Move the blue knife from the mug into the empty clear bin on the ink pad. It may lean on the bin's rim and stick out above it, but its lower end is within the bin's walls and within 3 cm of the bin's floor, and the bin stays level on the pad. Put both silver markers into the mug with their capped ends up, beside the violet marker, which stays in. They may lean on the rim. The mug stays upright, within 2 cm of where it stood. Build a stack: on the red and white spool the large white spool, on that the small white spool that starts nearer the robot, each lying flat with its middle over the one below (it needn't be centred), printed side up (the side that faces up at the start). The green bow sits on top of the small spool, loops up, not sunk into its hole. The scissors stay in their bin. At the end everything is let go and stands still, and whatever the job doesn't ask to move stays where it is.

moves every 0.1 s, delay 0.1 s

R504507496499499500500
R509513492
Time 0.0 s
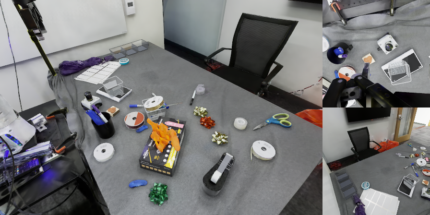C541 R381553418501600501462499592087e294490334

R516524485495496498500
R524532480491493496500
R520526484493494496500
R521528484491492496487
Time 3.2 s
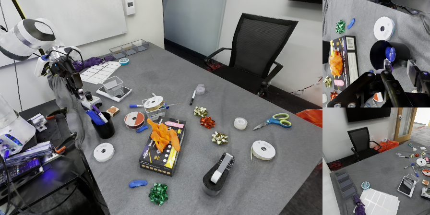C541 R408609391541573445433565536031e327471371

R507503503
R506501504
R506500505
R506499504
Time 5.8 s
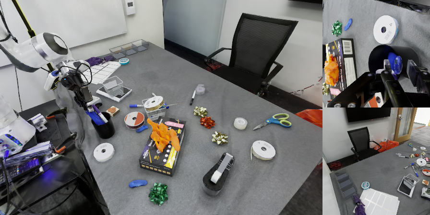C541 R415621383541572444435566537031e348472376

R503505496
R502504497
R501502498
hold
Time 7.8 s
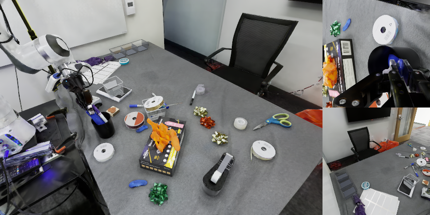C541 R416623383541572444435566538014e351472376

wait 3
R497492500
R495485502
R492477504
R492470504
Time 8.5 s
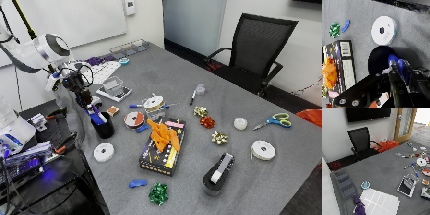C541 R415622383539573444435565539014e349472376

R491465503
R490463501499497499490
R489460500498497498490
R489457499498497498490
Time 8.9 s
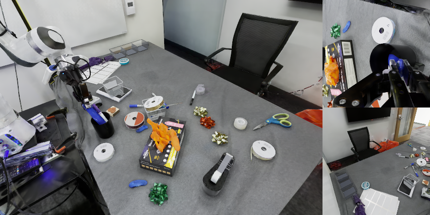C541 R413616386537574444434564541014e339471374

R490455498497497498490
R490453496497497498490
R491447498497498498490
R491441501497498498490
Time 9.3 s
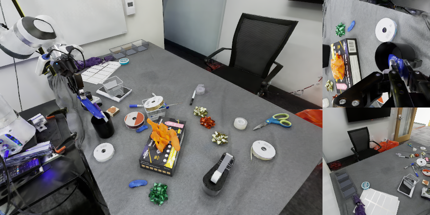C541 R410606389538574445434564540014e324472368

R492440516497498498490
R494441530498498499490
R496455539498496500490e495502489
R498469543498495502490e510497501
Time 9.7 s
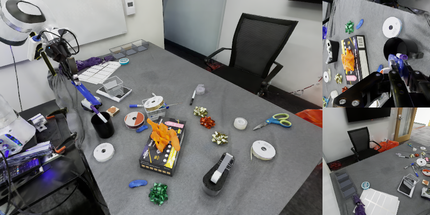C541 R408591396541574446435565539014e313474361

R498481543497494503490
R498490529496496504490
R499496531496495505490
R499499535496493505490
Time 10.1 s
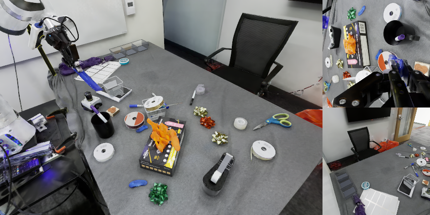C541 R408585409545574450433565536014e315474361

R499499542497491505490
R500499532497493504490
R501501534497492504490
R503503537497491504490
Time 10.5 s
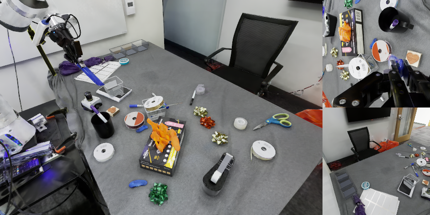C541 R407586420546576453428562531014e321472365

R504504544498489504490
R505503535498490503490
R506506537498490503490
R507508540498489503490
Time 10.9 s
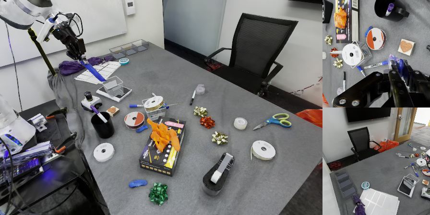C541 R407587430547577457424560525014e327471370

R506510546498487503490
R506508536498490503490
R506512536498491503490
R506513535499491503490
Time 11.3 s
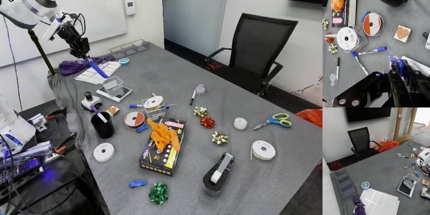C541 R407590441549579462420558518014e334471375

R506514535499491502490
R505514532499492502490
R505510525499494501490
R505510520500496500490
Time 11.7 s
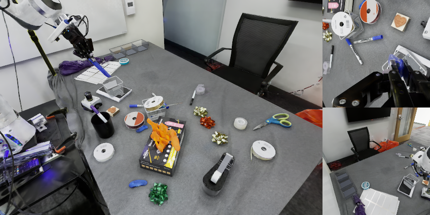C541 R407594450549580465418556511014e342472380

R504509516
R504509514500498499490
R503508512
R503507512500498499490
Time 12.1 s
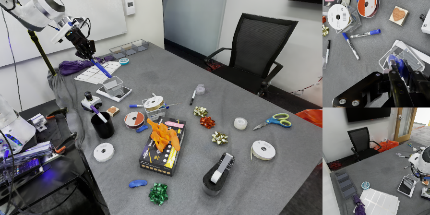C541 R408598453549580466417555509014e346473383

R503506511
R503506511500497499490
R503505510
R503503508
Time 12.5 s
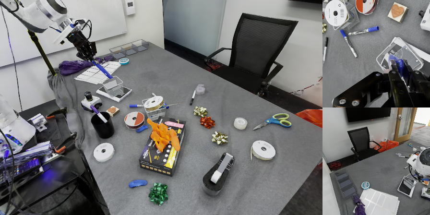C541 R408600455549581467416554508014e349474385

R503500506
R503498505
R504497505
R503498504
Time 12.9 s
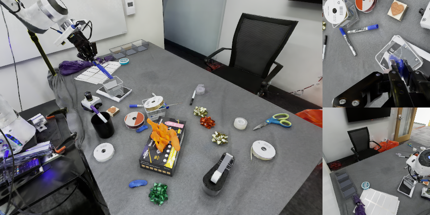C541 R408601457550581468416554507014e350475386

R502499502
hold
hold
R501500498
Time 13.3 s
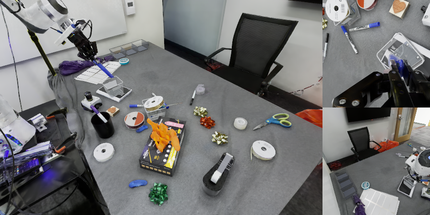C541 R408601458551580468417555507014e350475387

R501499498
R501499498
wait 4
R500510499
R501521499
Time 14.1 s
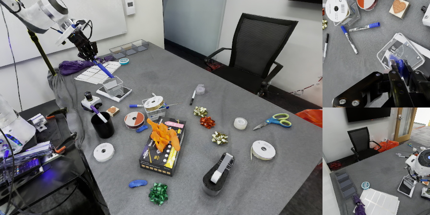C541 R408601457551580468417555507014e351475387

R501535500
R500542500
R500536501
R500533503
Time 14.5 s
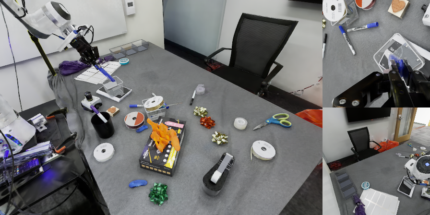C541 R409608457552579467418557506014e356477390

R501527505
R501524505
R501521505
R500519505
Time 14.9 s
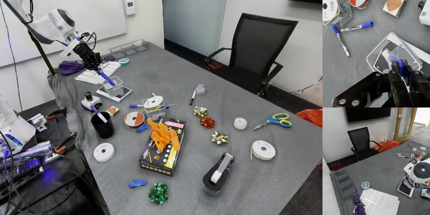C541 R409616456551579466418556506014e362480394

R499517505
R498516505
R498515505
R498514505
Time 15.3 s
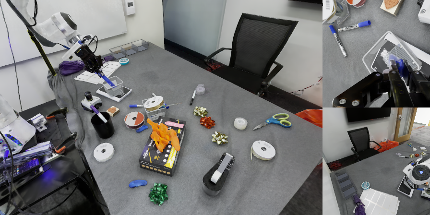C541 R410619456551579466418556506014e365482396

R498514504
R498512504
R498509504
R498507504
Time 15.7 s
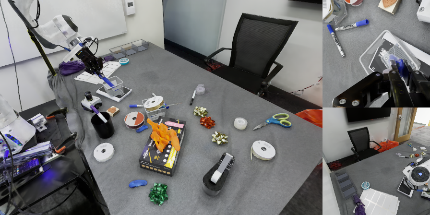C541 R410622456551579466417556506014e366483397

R498505504
R498504504502499501516
R498504503502499501516
R499503502501500501516
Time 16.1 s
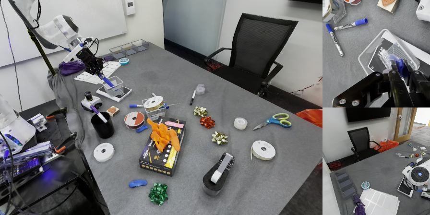C541 R410623457551579467417556507018e366483397

R499502501501500501508
hold
hold
hold
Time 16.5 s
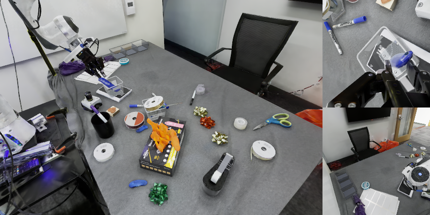C541 R410623458551580468417555507030e366483398

hold
hold
R499500498
hold
hold
hold
hold
R499500498
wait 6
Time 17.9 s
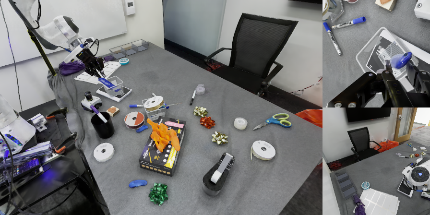C541 R409624457550580468417555507029e366483397

hold
R495492503
R491484506
R487477509
R485472511
R490469508499500499500
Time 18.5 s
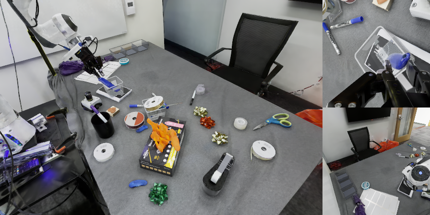C541 R407621459549582468416553509029e364482397

R495469504498502499500
R506472497498504499500
R515476493498505499500
R528481487498508500500
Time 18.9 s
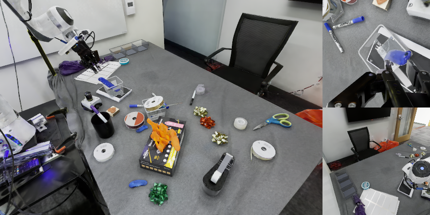C541 R405614461547582469416553512029e360480394

R538484483499510501500
R537487484498509502500
R539489484499511503505
R539491485500512503505
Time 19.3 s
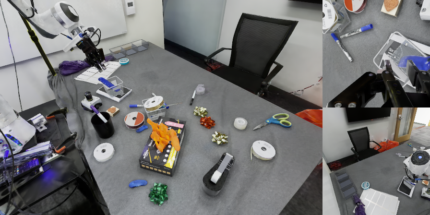C541 R415610456543583465417552521030e360479391

R541491484501514504500
R531494489500510503500
R532496489500511503500
R533498488500512504500
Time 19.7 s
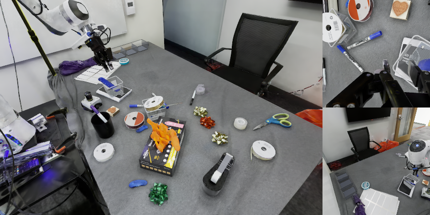C541 R426608451536585462419549533035e363479389

R537499487500514505500
R542500484500516506508
R544502483500517507508
R541503485500516507506
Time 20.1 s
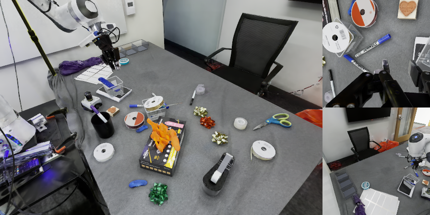C541 R437606446528588461424545547039e367480387

R541505485500516507510
R541505485500517507510
R537505487500516507510
R539506486500516507500
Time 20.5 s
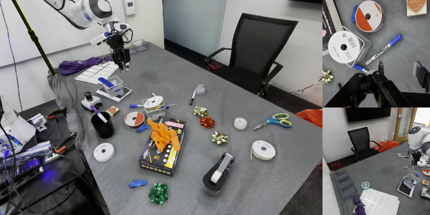C541 R449605440518590461432540561052e373482387

R540507485500517508500
R538507485500516508500
R540508484500516508500
R540509484501516508500
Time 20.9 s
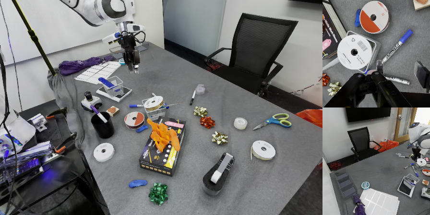C541 R461605434507592462442535573053e381487386

R540510484501516508500
R541512483501516508500
R541513481501515508500
R541514481501515509500
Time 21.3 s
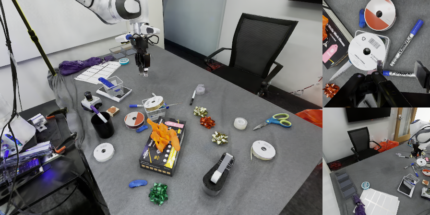C541 R473606428498594465454530583053e388492385

R530513487500511508500
R528517485500510508500
R525519485500510507500
R524520483500510507500
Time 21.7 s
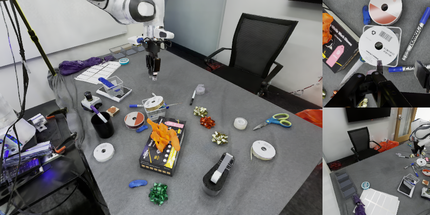C541 R484607423490594468464526589053e396499384

R522519483499509507500
R515516487499506507500
R509516490499504506500
R504516491499503506500
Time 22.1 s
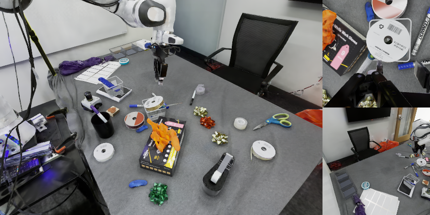C541 R490610418486595471471524592053e401505383

R501516490499503505500
R499515489498503505500
R499514489498502505500
R499514490499502505500
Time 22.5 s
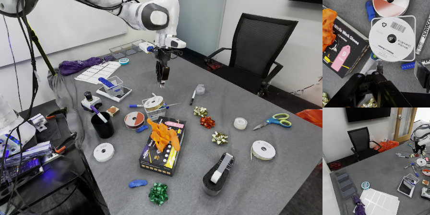C541 R492613415484594471473524593053e402507383

R499514491499502505500
R499514491499502505500
R499513494499502505500
R498512496499501504500
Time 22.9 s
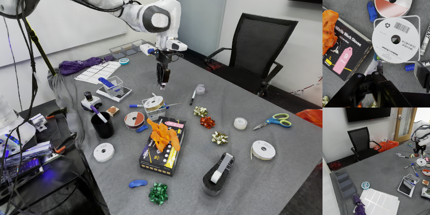C541 R492614413483594472475523594053e403507382

R498510498499500504500
R497509498499500504500
R497509498499500504500
R497509498499500504500
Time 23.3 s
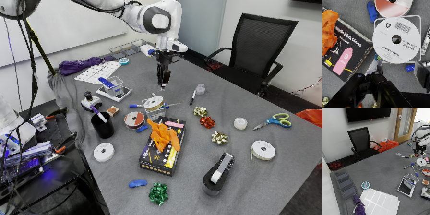C541 R492615413482594472475523594053e404508382

R498508498498500504500
R499506499499500503500
R500503500
hold
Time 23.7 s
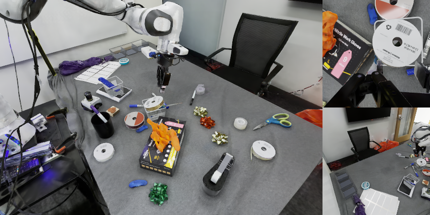C541 R492617412479594471474523594053e405510382

R499498501
R499497501
R499498501
R499499500
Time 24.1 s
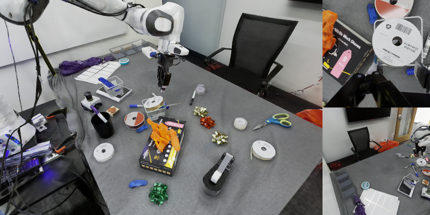C541 R492617412479593471474523594053e405511382

hold
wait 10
R493503494499498499500
R488506489499496499500
R484509483499494498500
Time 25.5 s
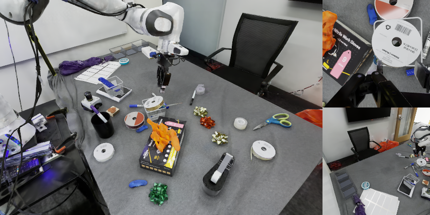C541 R491618412478593471474523594053e405510382

R484510480499493497500
R482511477500493496500
R482510477500494496500
R486506482500496497500
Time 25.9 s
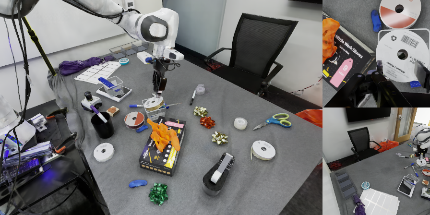C541 R486621407479593470470523592053e403506380

R490506486500497497500
R494507489500497497500
R498509492500497497500
R501510493500497497500
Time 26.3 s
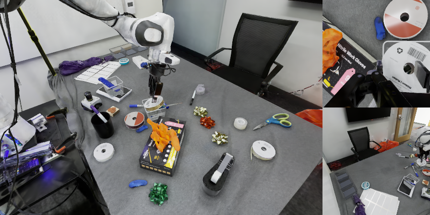C541 R482624403479593469469523592053e401503378

R504507495500497496500
R507507496500497496500
R508508496500498496500
R508508497500498497500
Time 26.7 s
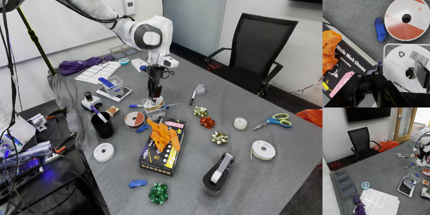C541 R481626402480593469468523592053e401503377

R509510497500498497500
R510512498500498497500
R510511499500498497500
R510510499500498497500
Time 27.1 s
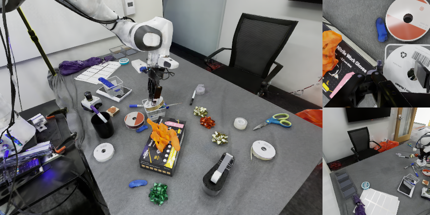C541 R481627401480593469468524592053e401503377

R510508500500498497500
R510507500500498497500
R510506500500498497500
R508505500500498497500
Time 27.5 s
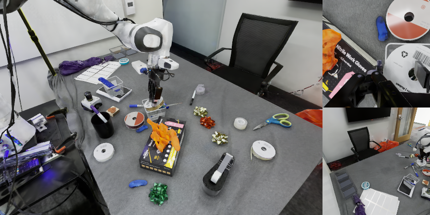C541 R482628401481593469468524592053e402504377

R506504500
R503502501
hold
hold
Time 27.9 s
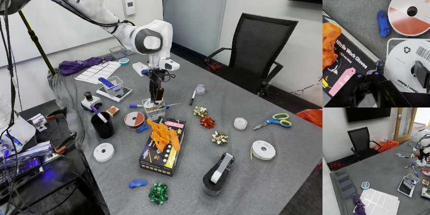C541 R484629401483594469467524591053e402504377

hold
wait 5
R500499499500501500478
R500499499500501500478
R500499500500501500481
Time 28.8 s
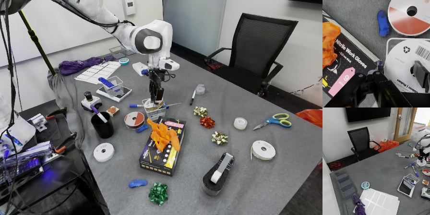C541 R484629401483594469467524591047e402504378

R499500500500500501488
R499501500500500501489
R499501500500500501489
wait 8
R500494500
R501487499
R502478499
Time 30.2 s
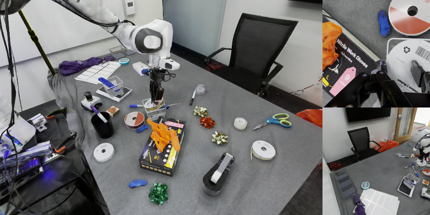C541 R484629401483593469467525591042e402504378

R504470500
R502465500502502501490
R500462501503503502490
R495464500504505502490
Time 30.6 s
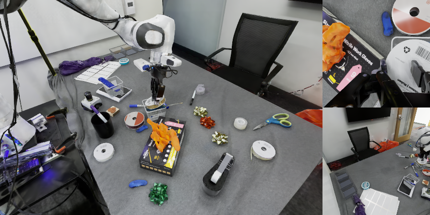C541 R485623400482593468468525591042e401503377

R491467498505506503490
R485474497506506503490
R481479495506506504490
R473484494507509505490
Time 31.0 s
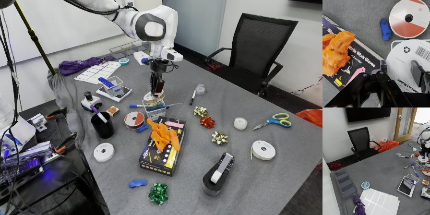C541 R484616400477593472473521594042e400501376

R465488492508511506490
R457492490509514507490
R452493488510516508490
R448496487510517509490
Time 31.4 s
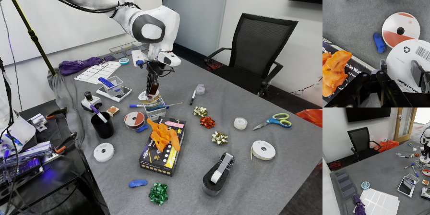C541 R477616398467593483484512598042e398498372

R447497487511518509490
R450501488510517508490
R455503490508515506490
R462504492507512504490
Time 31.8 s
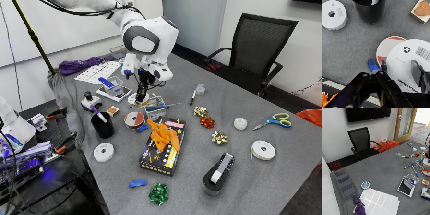C541 R464618394455589499501502600042e395495367

R473502496505508501490
R480503498504506499490
R485503499503505498490
R487503499503504497490
